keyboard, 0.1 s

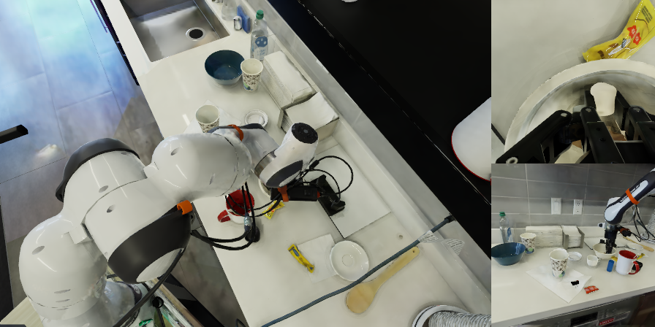R 115 909 353, -8 99 -7, -100 -8 0, 19. Camera 927, 0 89 45, 100 0 0

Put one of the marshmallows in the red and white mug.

> d1 r10 w1
